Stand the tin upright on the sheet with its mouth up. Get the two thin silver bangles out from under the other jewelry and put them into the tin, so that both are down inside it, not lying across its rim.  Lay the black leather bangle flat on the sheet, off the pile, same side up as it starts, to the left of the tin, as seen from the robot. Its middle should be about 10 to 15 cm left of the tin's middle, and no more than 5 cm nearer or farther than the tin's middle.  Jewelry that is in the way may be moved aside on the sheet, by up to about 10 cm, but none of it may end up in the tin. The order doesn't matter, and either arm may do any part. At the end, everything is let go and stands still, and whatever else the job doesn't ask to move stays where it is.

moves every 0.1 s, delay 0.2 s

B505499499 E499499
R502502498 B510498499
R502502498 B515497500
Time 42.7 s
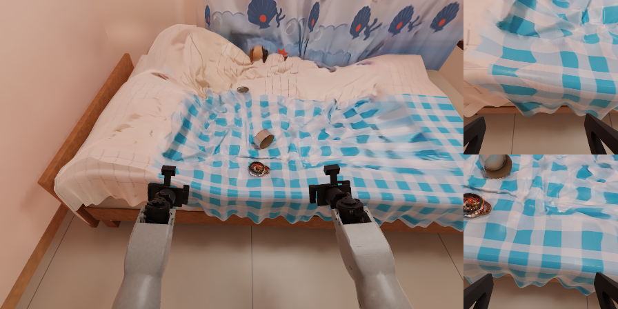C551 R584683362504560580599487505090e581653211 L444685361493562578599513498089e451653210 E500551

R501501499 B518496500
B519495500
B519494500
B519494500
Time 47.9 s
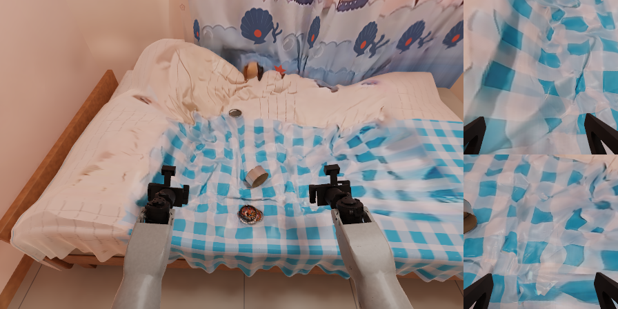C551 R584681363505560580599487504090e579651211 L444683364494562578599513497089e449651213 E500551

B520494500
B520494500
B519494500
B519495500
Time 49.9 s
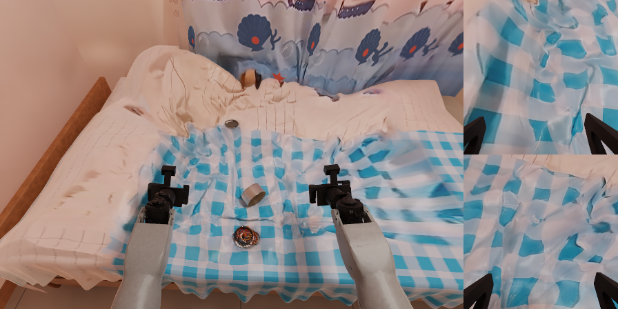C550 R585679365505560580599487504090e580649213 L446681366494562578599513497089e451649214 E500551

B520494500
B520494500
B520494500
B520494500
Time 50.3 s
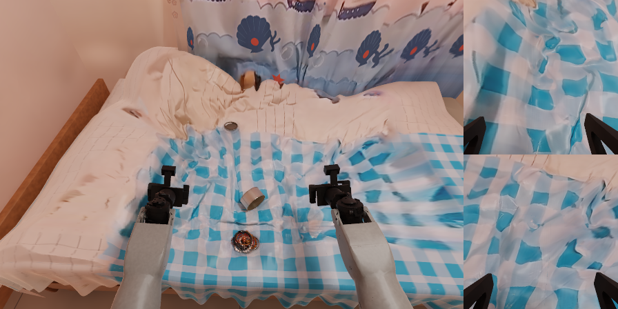C551 R587685364503560580599487506090e585655212 L447687362493562578599513499089e455655211 E500551

B519494500
B519495500
B519495500
B520495500
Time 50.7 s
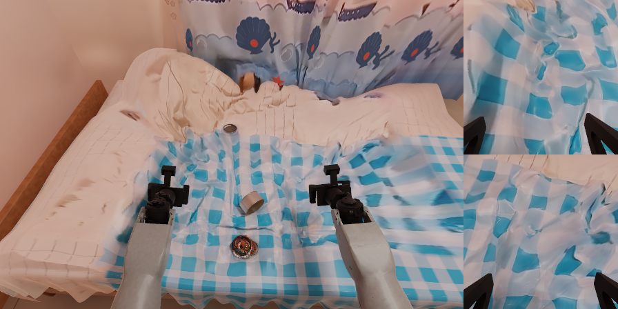C551 R584684364503560580599487506090e583654212 L445685361492562578599513499089e453654210 E500551

B520494500
B520494500
B520494500
B520494500
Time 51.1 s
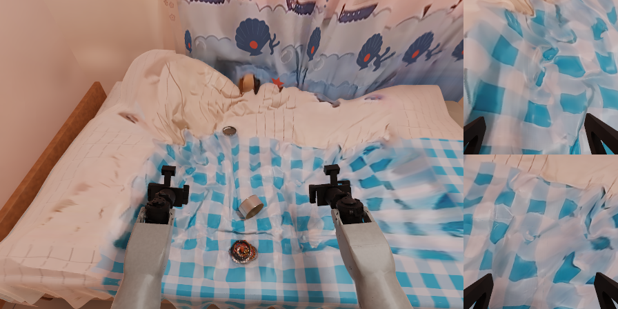C550 R585681367504560580599487505090e582651215 L446683366494562578599513498089e452651215 E500551

B520494500
B519494500
B519494500
B519494500
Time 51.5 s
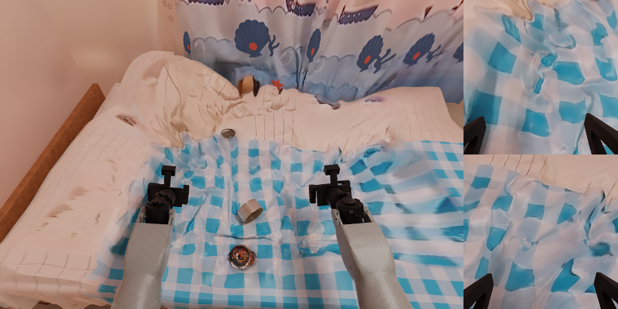C551 R584681364504560580599487504090e580651212 L445683364494562578599513497089e450651213 E500551

B515496500
B510497500
B506498500
hold
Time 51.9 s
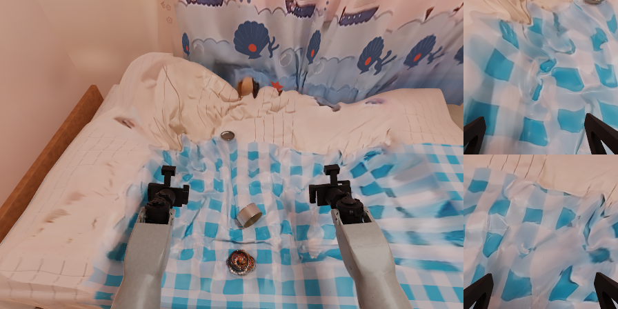C551 R587677363504560580599487505090e583647211 L447678363494562578599513497089e453647212 E500551

hold
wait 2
R495504497495500501500
R490508495491501503500
R482512493484501504492
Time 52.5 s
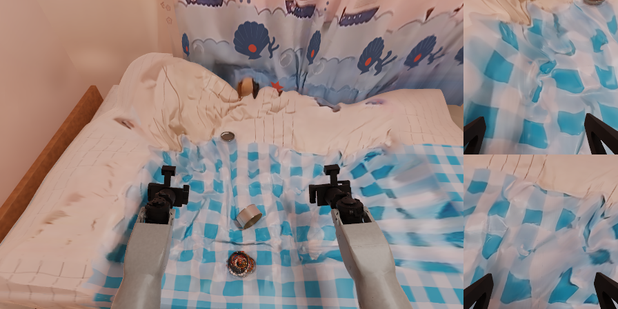C550 R584682363503563578599487507090e582651213 L444682361492562578599513499089e453651210 E500551

R473514493480502506492
R471522488479502507490
R478507497488501505495
R482514491482500504500e614467541 L500497500
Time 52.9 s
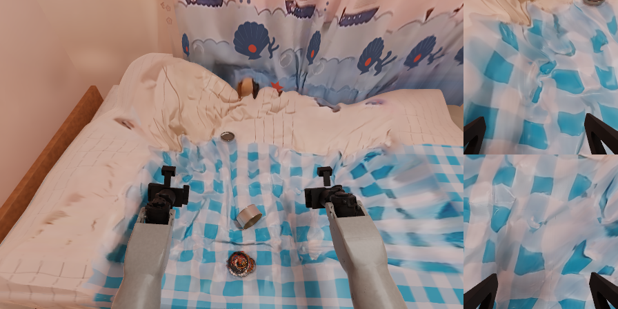C550 R577688360501578563600494506080e581650217 L444683361492562578599513499089e453651210 E500551

R492523487489497502494e616465532
R484532484496492504494e608464522
R474541478505487506491e596465508
R475550474513485507494e581468497
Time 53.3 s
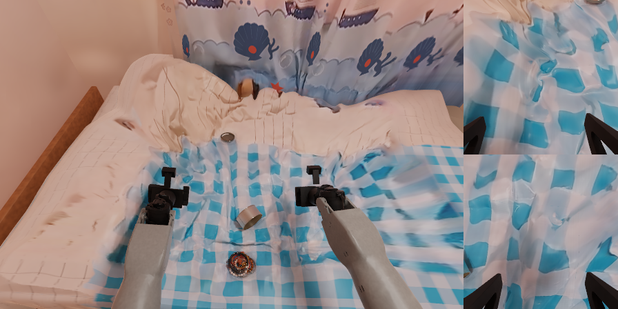C551 R571693356494580559600501509070e601650218 L448687357493563578599513499089e456654206 E500551

R476554472519483507491e564474489
R477556471522482508494e545481486
R478551474524482507491e523490487
R477544478524484506494e504498491
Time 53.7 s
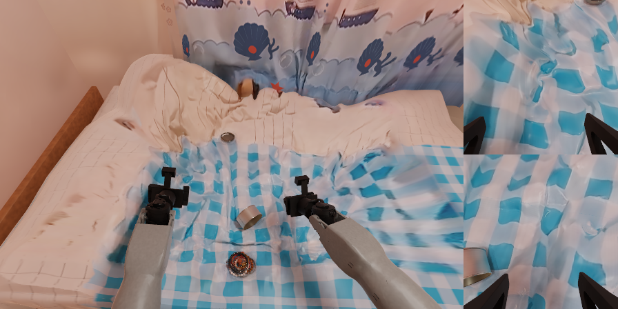C551 R560706351476567570596507526058e616645218 L448687357493562578599513499089e456654206 E500551

R473538482523485507491
R470534484521485507494
R473529489517488506492
R476524492514490505500
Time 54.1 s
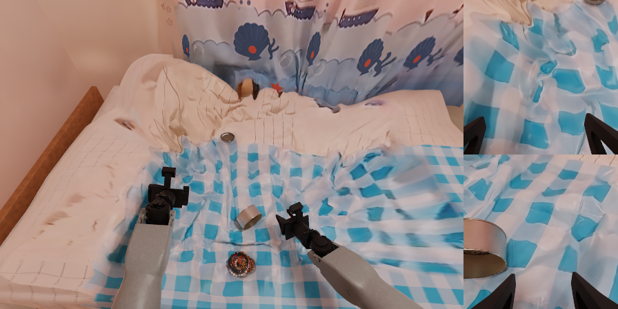C551 R551721344455540580588504548046e617644216 L448687358493562578599513499089e456654206 E500551

R483510500511494504500
R489504504507497502500
R494500502503498501500
R497498502
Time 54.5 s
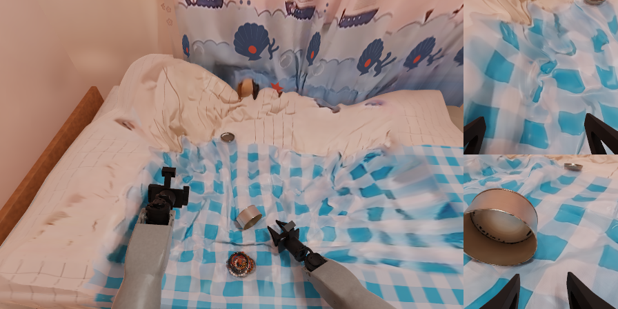C551 R544729341445525580583500556041e610647219 L448687358493562578599513499089e456654206 E500551

R499498501
R499498501
R500498500
R500498500
R500498500
R499498500
R500498500
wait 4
R496498504
R491498508500501500500
R487498515
R480498519501502500500
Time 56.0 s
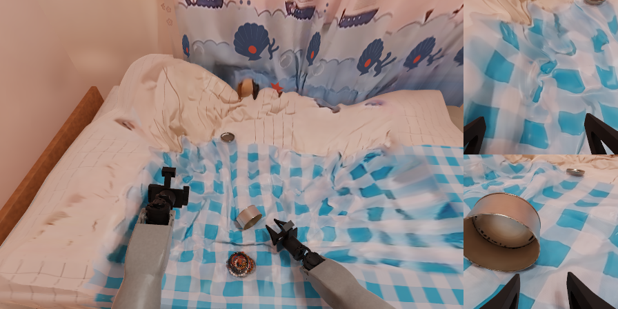C551 R543729342445525579582500557041e608648220 L448687358493562578599513499089e456654206 E500551

R480500522
R482501522
R486502520
R488502518
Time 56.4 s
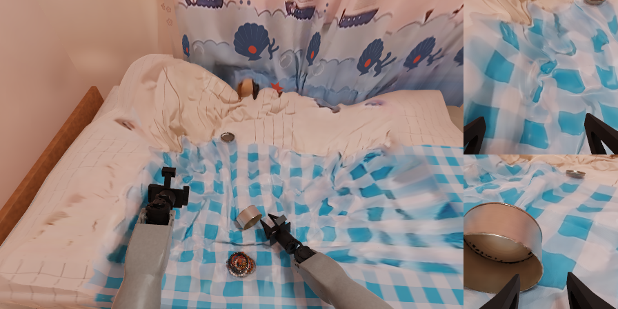C551 R537730349446525581583500555041e600649226 L448687358493562578599513499089e456654206 E500551

R491501512
R493500507
R497500503500500500491
R499500500499500500491
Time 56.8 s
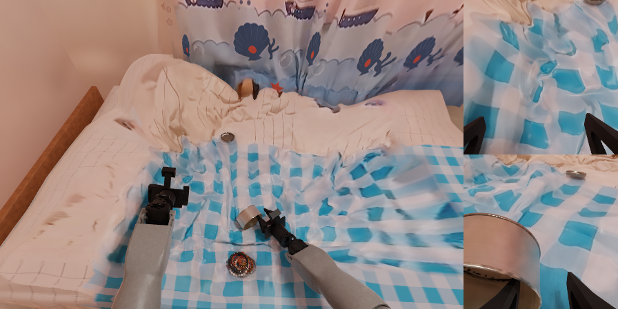C551 R533730355446524581583500555041e595649232 L448687358493562578599513499089e456654206 E500551

R499499499499500500482
R500499500500500500482
R500500499500500500484
R501500499500500500489
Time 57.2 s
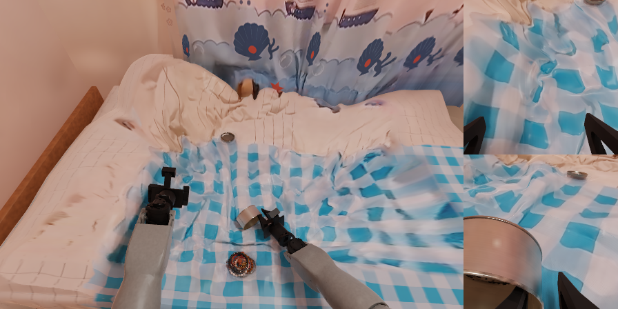C551 R533731355446524581583500555015e594649232 L448687358493562578599513499089e456654206 E500551

R500499500500500500491
hold
hold
hold
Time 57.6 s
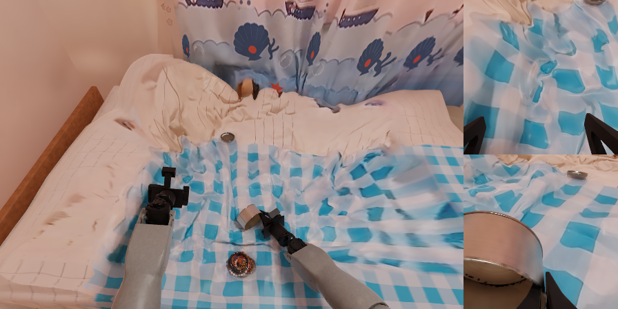C551 R533731355446524581583500555004e595649232 L448687358493562578599513499089e457654206 E500551

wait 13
R500496500496502498496 L503502495496498498500
R500493500492504496496 L505505489492495497500
R500487499486505493496 L511511480486492494500
R503486498482507490496 L516512475483490492500
R507488496481508489496 L517517467480489492500
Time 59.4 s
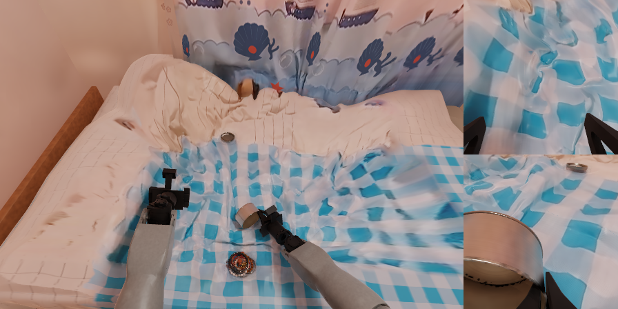C551 R531729356451536579585501552004e597649231 L450690353490571570599511503089e459654206 E500551

R504492497489505494496 L515507484490493494500
R501492497488504494496 L511509478485493494500e412489509
R503498495482507493496 L505512469481490496500e419487513
R501495497479509494496 L518515461477490494500e438488513
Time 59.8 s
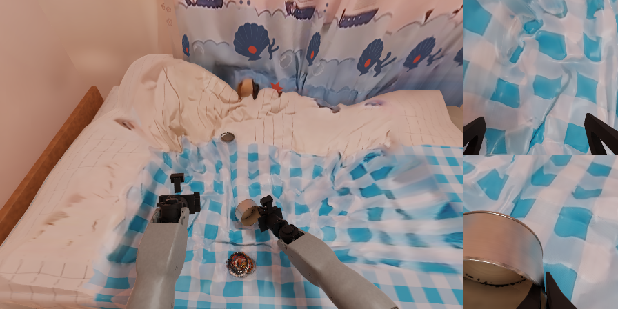C551 R533726355463556574590500545004e600649229 L458694348492580560599501511089e460654207 E500551

R499495498480509496496 L539517453480496495500e456490503
R495496497479508497496 L551517448484501496500e470492492
R496496498479508497496 L557514448489506498500e483495484
R497496499479509496496 L554509457496508500500
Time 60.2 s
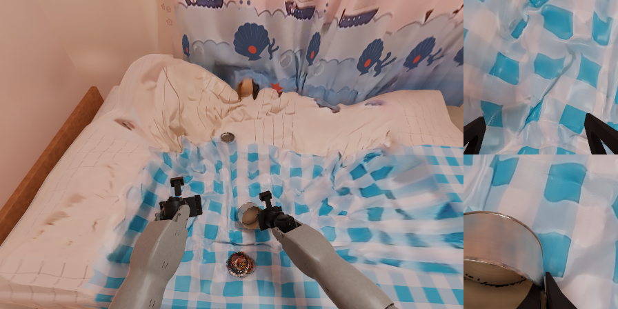C551 R535728351478579557594503533004e596649230 L462697340491588547598500519089e445652208 E500551

R496498499479509496496 L546506467499507501500
R494500496478508496496 L546504471500507500500
R493500496478508497496 L543502475500506499500
R497497500479508496496 L539502477500505499500
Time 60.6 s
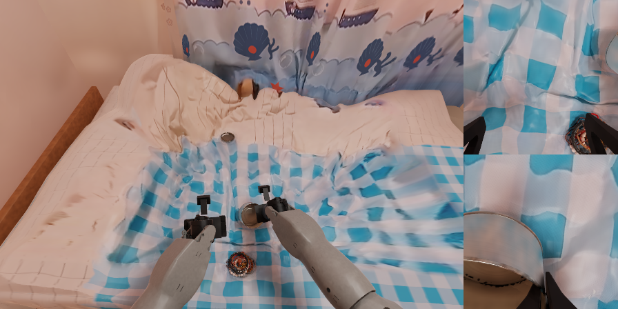C551 R536728350490594533598504518004e586649237 L484701324496591542600500508089e444652202 E500551

R511497504480509494496e520470560 L526501484500503500500
R518497506479509492496e514468560 L516500490
R516496506483508494496e508472549 L506498496
R512494507487506495497e503477537 L501498499
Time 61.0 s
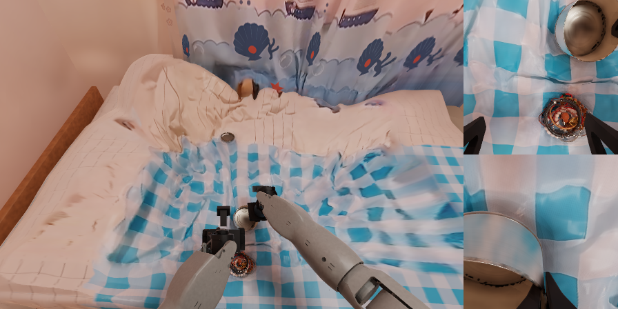C551 R531730346494599510600505509004e585644251 L498703316500591542600500501089e447652198 E500551

R509493509495503497497e501486521 L500498500
R506494508 L499498500
R503497502 L499498500
R502500498
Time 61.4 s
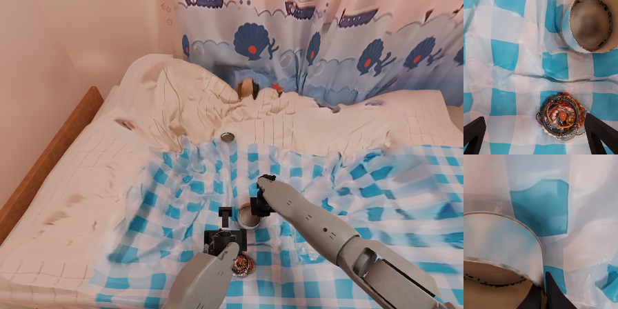C551 R535728349500600497600500501004e587637263 L499703316499591542600500502089e448652198 E500551

R502500498
R502500499
hold
hold
hold
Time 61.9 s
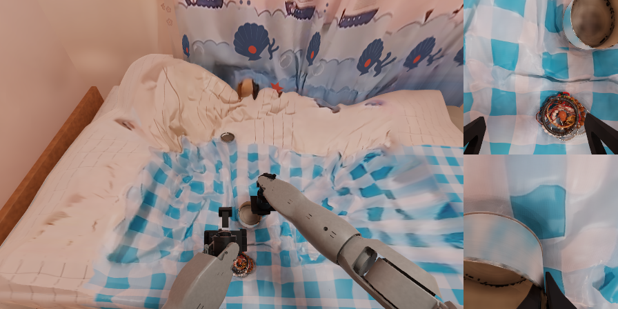C551 R535728349500600497600500501004e586636264 L499703316499591542600500502089e448652197 E500551

R500501499496501499497
R500503498492502497497
R501507498488503495497e489475535
R495502506489503496497
R497498513494503497496e485471537
R501499513498502498496e490479524
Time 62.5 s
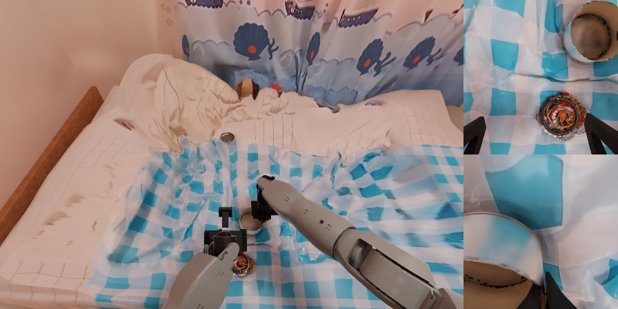C551 R536734344504598482600496500004e584633270 L499703315499591542600500502089e448652197 E500551

R502496512
R500497507
R498498502500500500517
R499499500500500499517e503492507
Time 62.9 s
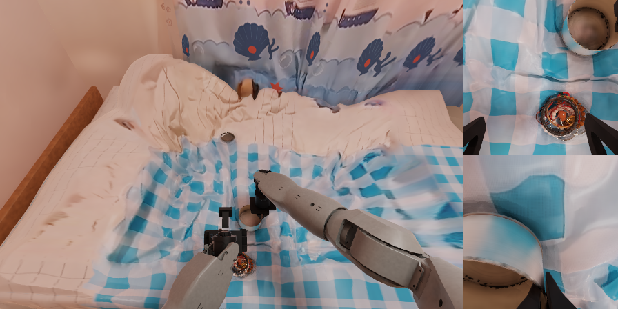C551 R536733348505598480600494498004e581627278 L499703315499591542600500502089e448652197 E500551

R497497501501500500526e503492507
R498495504501500500515
R500493508501501500508
R501496505
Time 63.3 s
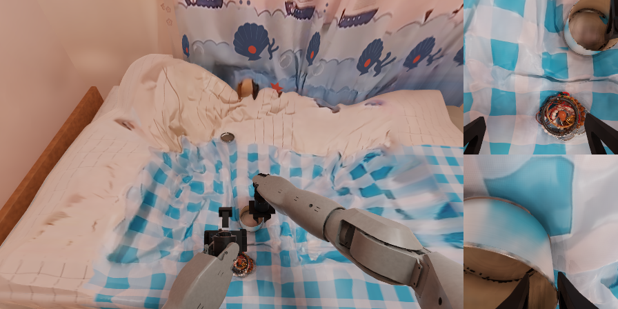C551 R535735346505598479600494498032e581626279 L499703315499591542600500502089e448652197 E500551

R501498501
R499498500
hold
hold
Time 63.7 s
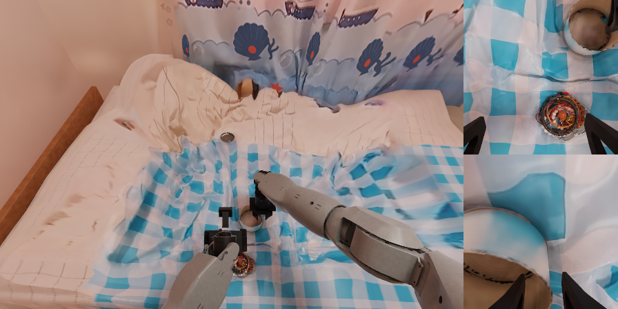C551 R536734347505598480600494497033e581625279 L499703315499591542600500502089e448652197 E500551

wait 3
R500492501 L505507496496503501500
R500484502 L510516491493505501500
R498473505 L518529485488508502500
R502466509 L525537480484511503500
R515463510506496504500 L523539483485511504500
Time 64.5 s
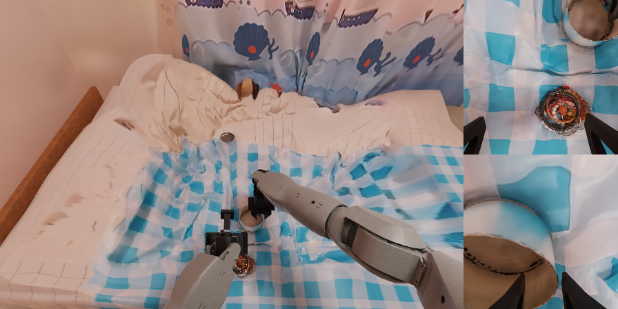C551 R533730346504598478600495497033e585623280 L502709311500594534600502496089e449652200 E500551

R521463507511492510500e567468504 L513535490487509505500e489489540
R530472494513489515493e586473492 L499527501494504504500
R542477488514488516493e592474482 L496523506
R545476483515486518492e594474474 L496515504
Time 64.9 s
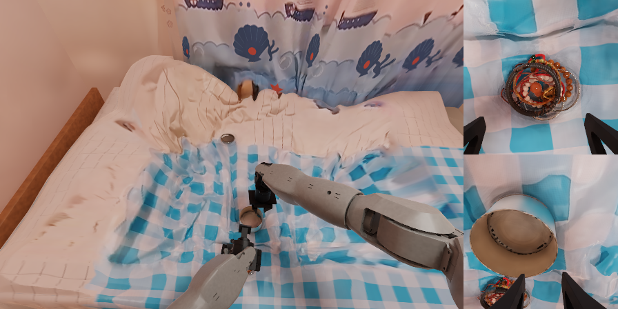C550 R528718354498599486600502503031e591615287 L506722308501599517599502484089e441650213 E500551

R545472482517484520500e594471469 L499511499e490496513
R544469479518483522494e592469463 L500505500e488495513
R546466479519482523500e589466458 L496500504
R546466479519482522495e582467456 L494497509
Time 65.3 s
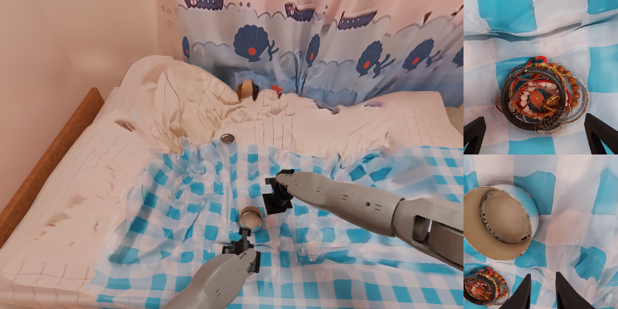C550 R539714350481598500597518518020e615609281 L507729307501599515598502482089e440649218 E500551

R545467478518482522500e574469455 L497498504
R538472480514485517500e559475461 L499499501e489495511
R531479482510489513500e543481468 Le487494513
R521488487505494507500e526489479 L496498504
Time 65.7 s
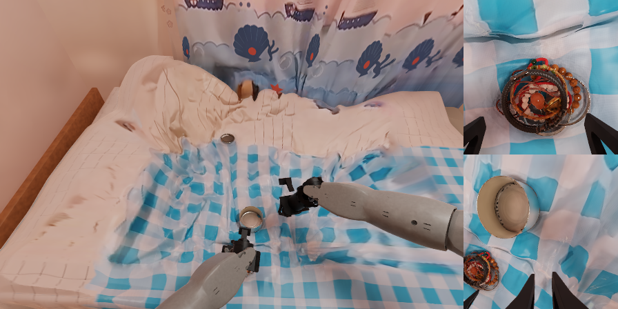C550 R548705347461591512587532537015e633602273 L506729308500599516599503483089e437648220 E500551

R511499492 L495498505
R499500498
R494497499 L502500496
R496498499 L501499498
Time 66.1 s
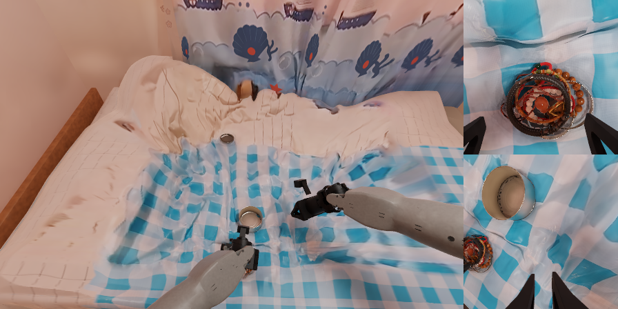C550 R556703344456589514583535543015e641598267 L505728310499599517598504483089e435648223 E500551

R498499499 L499498501
R498499499 L500498501
R499499499
L501499498
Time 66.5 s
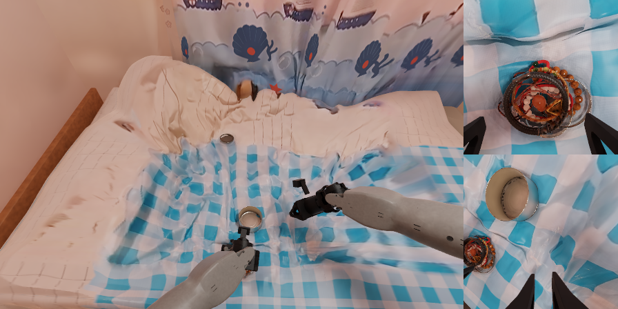C550 R555703344455588514583535543015e641599267 L505728310499599517599503483089e435647223 E500551

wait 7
L499502500
L499505500
L498511499
L498515499e495496510
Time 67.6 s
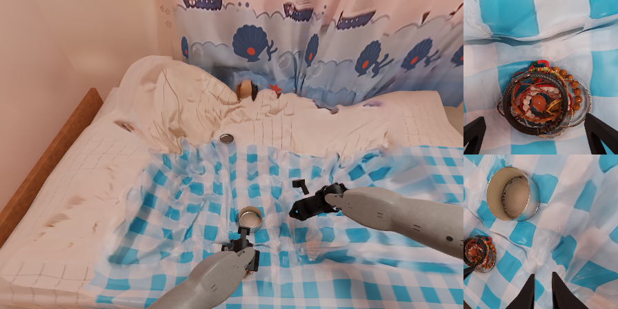C550 R554703344455588514583536543015e641599267 L505729309500599516599503483089e435647223 E500551

L497514500e495495512
L497510503
L496506506
L499506504
